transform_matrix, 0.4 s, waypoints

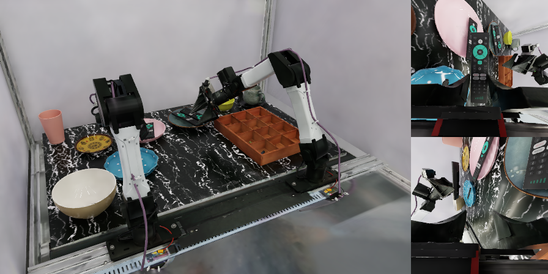R 439 -61 118, 32 84 -44, 20 -51 -84, 66. L 433 186 126, 67 -57 -47, -5 -67 74, 44. Camera -633 421 705, 78 -37 -51, -44 -90 0
right matrix: 0.927 0.198 0.317 0.439 -0.179 -0.510 0.841 -0.061 0.328 -0.837 -0.438 0.118; gripper: 0.066
left matrix: 0.737 -0.051 0.674 0.433 0.473 -0.674 -0.568 0.186 0.483 0.737 -0.472 0.126; gripper: 0.044

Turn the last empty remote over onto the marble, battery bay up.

right matrix: 0.961 0.129 0.246 0.408 -0.206 -0.268 0.941 -0.059 0.187 -0.955 -0.231 0.146; gripper: 0.067
left matrix: 0.708 -0.051 0.704 0.407 0.612 -0.451 -0.649 0.133 0.351 0.891 -0.288 0.145; gripper: 0.028
